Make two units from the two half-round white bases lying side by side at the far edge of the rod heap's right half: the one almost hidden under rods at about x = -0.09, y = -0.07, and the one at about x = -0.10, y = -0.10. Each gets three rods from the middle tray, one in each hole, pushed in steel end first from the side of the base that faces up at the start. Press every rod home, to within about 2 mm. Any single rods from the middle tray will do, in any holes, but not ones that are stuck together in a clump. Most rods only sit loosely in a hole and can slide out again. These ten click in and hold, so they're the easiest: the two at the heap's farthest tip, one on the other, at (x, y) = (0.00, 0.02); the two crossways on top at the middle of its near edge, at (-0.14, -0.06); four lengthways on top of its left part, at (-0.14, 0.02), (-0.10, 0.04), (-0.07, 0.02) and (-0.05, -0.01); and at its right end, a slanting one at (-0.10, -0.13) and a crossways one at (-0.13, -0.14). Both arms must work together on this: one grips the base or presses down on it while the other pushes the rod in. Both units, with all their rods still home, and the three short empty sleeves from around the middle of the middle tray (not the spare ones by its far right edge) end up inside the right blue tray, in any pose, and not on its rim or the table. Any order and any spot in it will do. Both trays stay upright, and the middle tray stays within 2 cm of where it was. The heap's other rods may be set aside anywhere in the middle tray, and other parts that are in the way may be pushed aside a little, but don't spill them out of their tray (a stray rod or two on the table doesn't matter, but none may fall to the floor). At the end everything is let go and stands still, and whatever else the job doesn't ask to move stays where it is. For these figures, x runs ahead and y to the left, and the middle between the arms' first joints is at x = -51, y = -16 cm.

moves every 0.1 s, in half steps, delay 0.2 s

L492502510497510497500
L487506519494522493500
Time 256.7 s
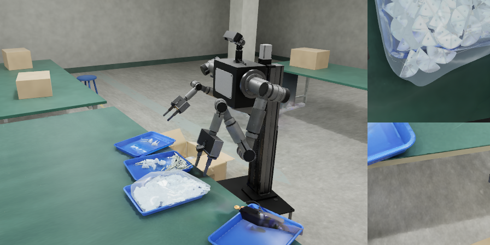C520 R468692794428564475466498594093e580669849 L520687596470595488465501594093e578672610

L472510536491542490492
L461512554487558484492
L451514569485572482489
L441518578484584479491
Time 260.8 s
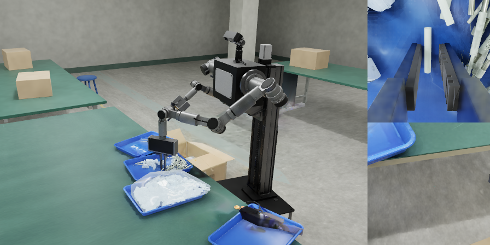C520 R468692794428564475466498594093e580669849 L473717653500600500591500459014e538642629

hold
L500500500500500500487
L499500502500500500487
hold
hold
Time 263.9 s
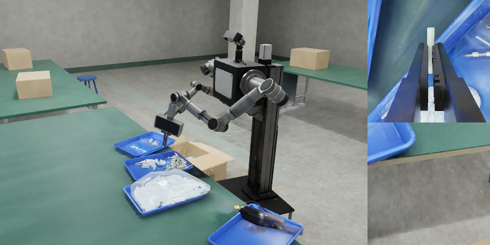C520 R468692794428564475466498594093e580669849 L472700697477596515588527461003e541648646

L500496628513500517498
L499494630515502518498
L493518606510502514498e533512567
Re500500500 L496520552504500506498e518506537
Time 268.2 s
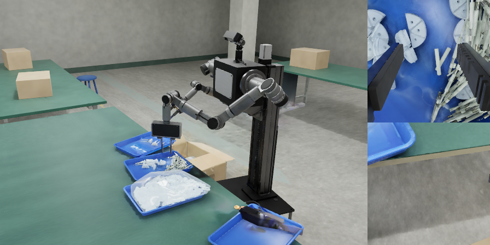C520 R468692794428564475466498594093e580669849 L477699669498600507599503487040e539644641

L500524487
L501516492
L500510496
L499504497
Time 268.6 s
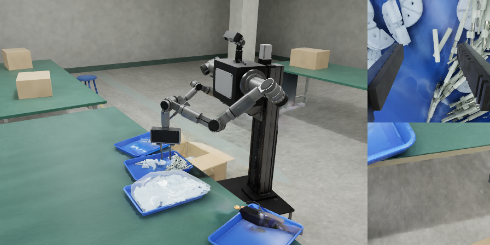C520 R468692794428564475466498594093e580669849 L477706662500600505599501488040e540646637

hold
hold
hold
L504506495500492500482
L505510487500484500482
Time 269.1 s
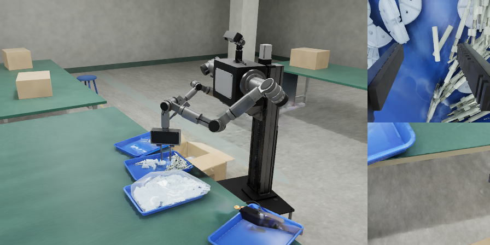C520 R468692794428564475466498594093e580669849 L477707661500600505599501488040e541646637

L505516487500486500478
L504520489500490500484
L503522491500494500492
L502522494
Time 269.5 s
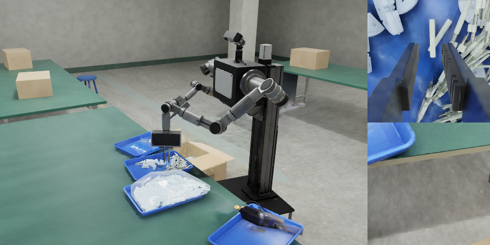C520 R468692794428564475466498594093e580669849 L478709659499600505600501497015e542649636

L501520496
L500516496
L499512497
L501508498
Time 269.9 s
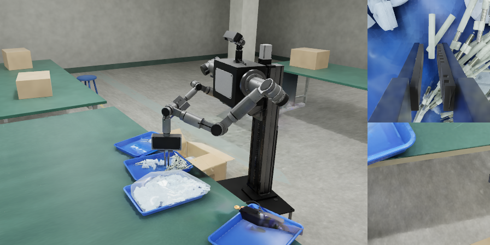C520 R468692794428564475466498594093e580669849 L478713658499600505600501499010e544651635

L501504498
hold
hold
hold
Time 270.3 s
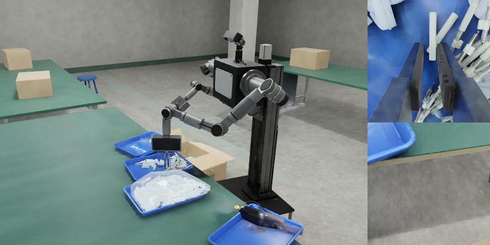C520 R468692794428564475466498594093e580669849 L478715658499600506600501499010e544651635

hold
L499500502
L499500502500502500500
hold
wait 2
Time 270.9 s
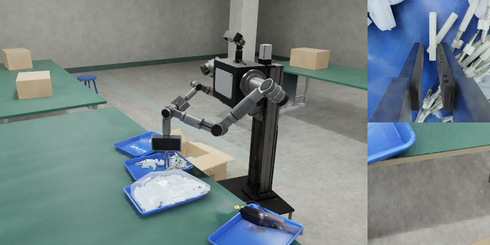C520 R468692794428564475466498594093e580669849 L478715658499600505600501499010e544651635

hold
L500498500500500500490
L500500500500500500490
hold
hold
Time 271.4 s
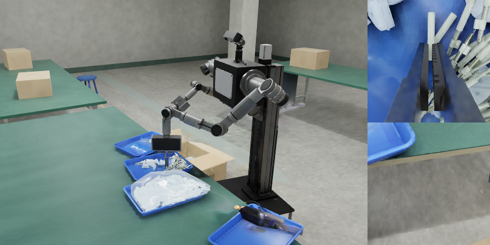C520 R468692794428564475466498594093e580669849 L478715658499600505600501499003e544651635

hold
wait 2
L499486504
L500472506
L500472504
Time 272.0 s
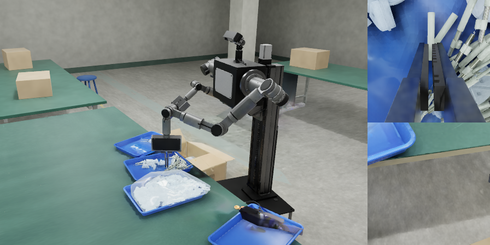C520 R468692794428564475466498594093e580669849 L478715658499600505600501498003e544651635

L500478504
L500486504
L499490504
L499494502
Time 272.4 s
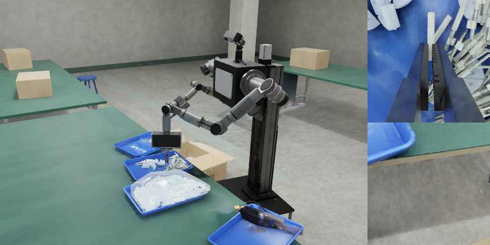C520 R468692794428564475466498594093e580669849 L478710659499600505600501498003e543650636

hold
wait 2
L500484500
L500468500
L496462533502500505498
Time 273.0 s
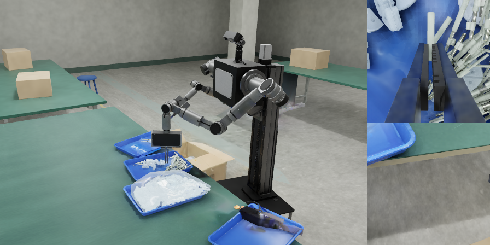C520 R468692794428564475466498594093e580669849 L478708659499600505600501498003e542649636

L494458564505500510498
L487474598508500518498
L482490623513500522498
L484496630513500522498
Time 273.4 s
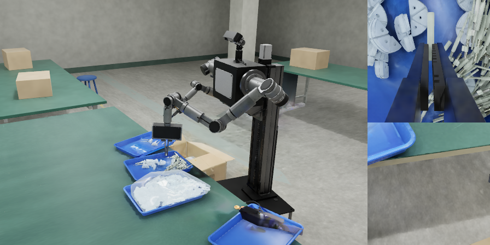C520 R468692794428564475466498594093e580669849 L476700669493599508600507499003e542648640

L484496629513500522498
L486498629513500522498
L487498627511498521498
L485498627511498521498e514506542
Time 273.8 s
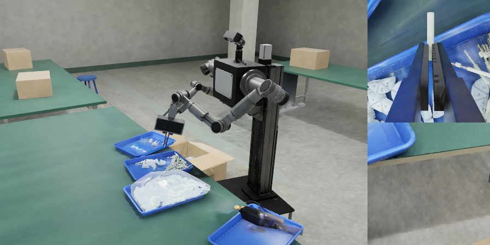C520 R468692794428564475466498594093e580669849 L473699696476596517597524501003e546653652

L483496626513500522498e514502542
L483520603511502517498
L483544581508500514498
L486552544504500506498
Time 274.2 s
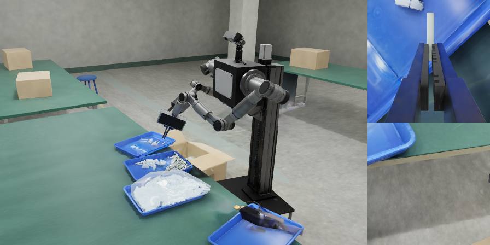C520 R468692794428564475466498594093e580669849 L469699723461588526592539505003e550655661

L490554515
L492540505
L494526504
L497516503e508502514
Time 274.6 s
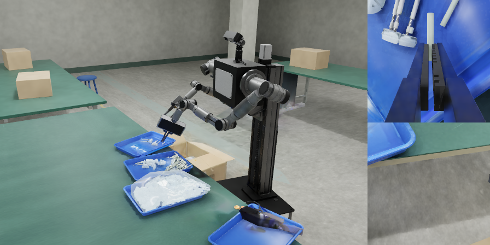C520 R468692794428564475466498594093e580669849 L466710732458586528591542506003e552655666

L497508501e510502514
L499504502500498500514
L500500500500498500511
L500500500500500500505
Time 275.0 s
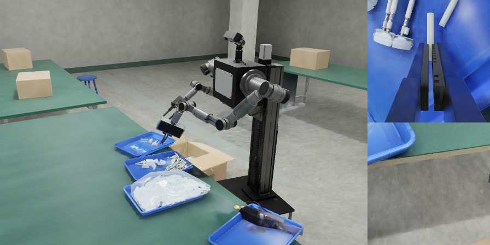C520 R468692794428564475466498594093e580669849 L465713732458586528590542506006e553655667

hold
hold
hold
hold
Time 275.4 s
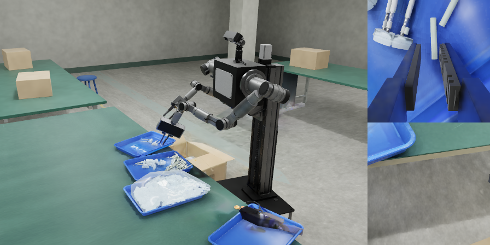C520 R468692794428564475466498594093e580669849 L465713732458586528590542506014e553655668

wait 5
L505486498
L508470495
L513440481501492496500
L517412472505484491500
L517444442515454478504
L515482414523426466500
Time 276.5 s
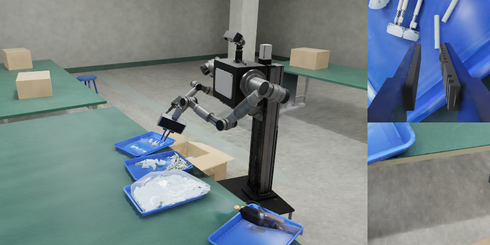C520 R468692794428564475466498594093e580669849 L467706730458587527591541509014e553656667

L512494409522418463506e491498484
L510496410519416465505e481490476
L509498407516416468506
L510502410514416469505
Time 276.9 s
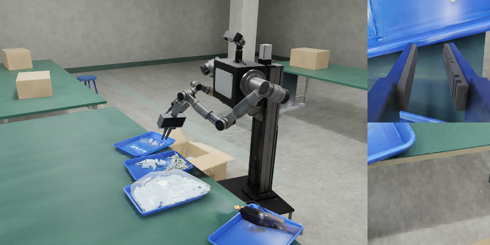C520 R468692794428564475466498594093e580669849 L470698715466591522581516557020e553655667

L509502412511414470506e482488479
L509498412510412472500e478486468
L509498407507412475506
L510500410505412476505
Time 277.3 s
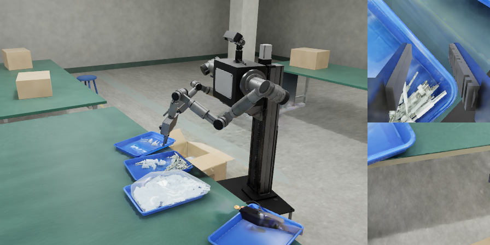C520 R468692794428564475466498594093e580669849 L472698693479597514520490598029e549652664

L511500408500410477506
L509498405497410480500e476480466
L510502416495418483505e479486458
L509506424495428485500
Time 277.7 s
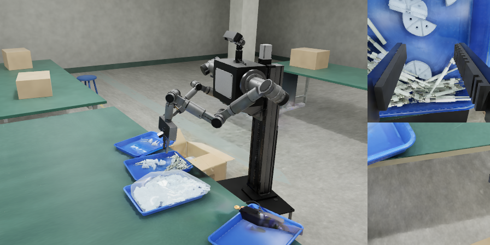C520 R468692794428564475466498594093e580669849 L475698672491599506450490586037e545648661

L507524453495452490500
L506544479498474495500
L506538496498488499500
L504526501e506516483
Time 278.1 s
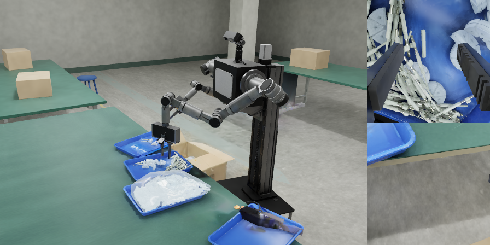C520 R468692794428564475466498594093e580669849 L476702659499600500416499555040e543646655

L503516503e501510479
L500508500
L500504500
hold
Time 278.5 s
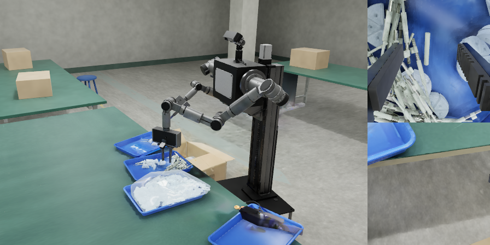C520 R468692794428564475466498594093e580669849 L477707659499600499414499552040e544649653

hold
hold
hold
L501510498500506500470
L503518497503512499470
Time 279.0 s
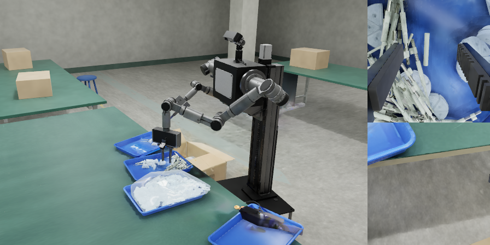C520 R468692794428564475466498594093e580669849 L477707659499600499414499552040e544649653

L503522497501508498479
L501524498500502500492
L499520497
L499516497e502506484
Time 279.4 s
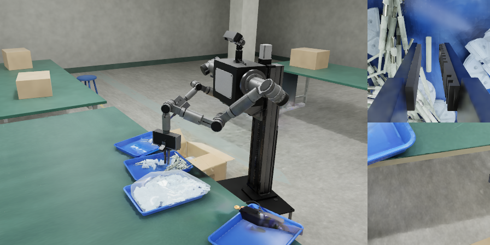C520 R468692794428564475466498594093e580669849 L477711658499600500417499556013e545650651

L500510500e500504483
L501506498
hold
hold
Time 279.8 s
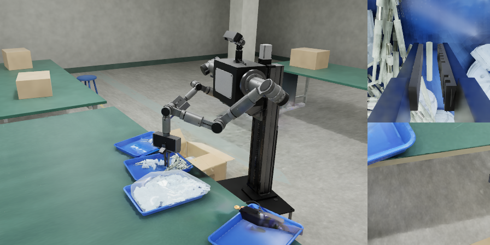C520 R468692794428564475466498594093e580669849 L477714658499600500418499557011e545651649

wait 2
L501506498
L501512498
L500512500498498499500
L500508500
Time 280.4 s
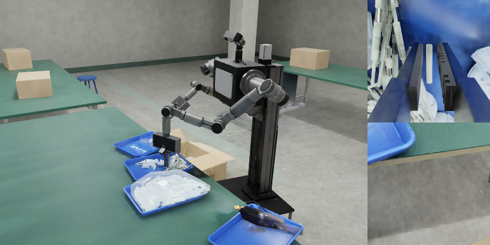C520 R468692794428564475466498594093e580669849 L477715658499600500417499556011e545652649

L500504500
hold
hold
hold
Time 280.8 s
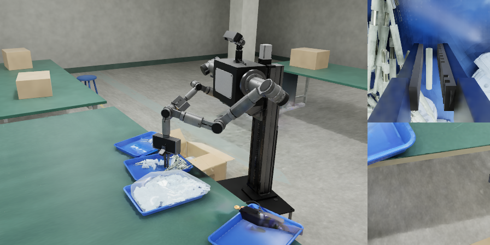C520 R468692794428564475466498594093e580669849 L477717658499600500417500556011e545652649

L502500501500500500489
L502500501500500500489
hold
hold
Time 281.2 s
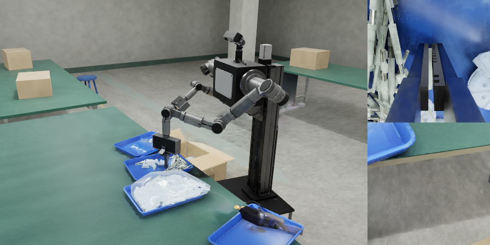C520 R468692794428564475466498594093e580669849 L477717658499600500417499556003e545652649

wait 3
L499486502
L496470505
L497470503
L499476502
L500486500
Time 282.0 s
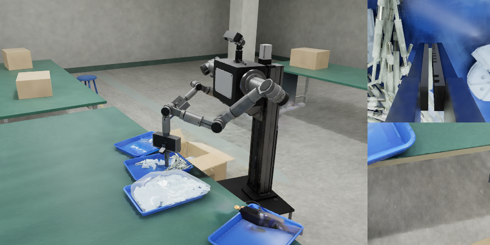C520 R468692794428564475466498594093e580669849 L477713658500600499417500556003e545651649

L500490500e499500487
L500496500e500502487
hold
hold
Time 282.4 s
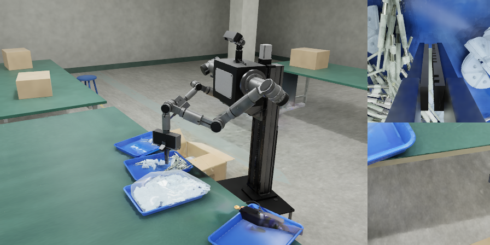C520 R468692794428564475466498594093e580669849 L477710659500600500417500556003e544650649

hold
L499484502
L500470504
L495460532504500506498
L487454559508500512498
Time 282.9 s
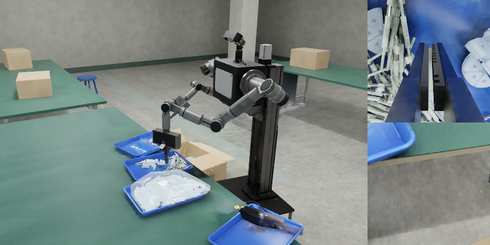C520 R468692794428564475466498594093e580669849 L477708658500600499417500556003e544650649

L479472592511500517498
L474490616513500522498
L473494624514502525498e521520529
L474494623514502525498e518518521
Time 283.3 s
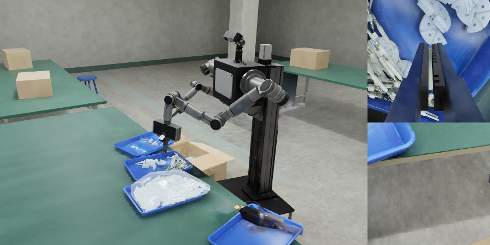C520 R468692794428564475466498594093e580669849 L474701670491600505417490555003e544649654

L476494623515502523498
L476496623515500523498
L474494623514500525498
Re500500500 L486498567508500512498e498502495
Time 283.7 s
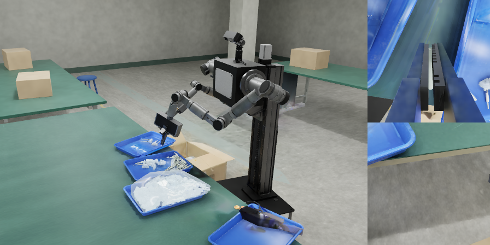C520 R468692794428564475466498594093e580669849 L467699701471594517422466553003e549653662

L486498567508500512498e492498488
L476522576507500515498
L476548570506502513498
L481552535504500506498
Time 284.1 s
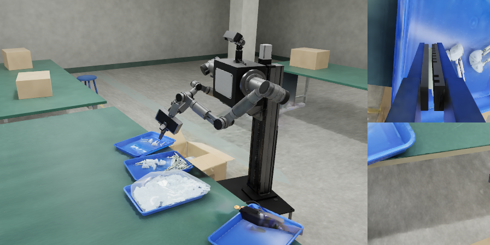C520 R468692794428564475466498594093e580669849 L463699720459588524427453549003e550653665

L486550508
L491538501e492498488
L495522502e492496488
L496512500
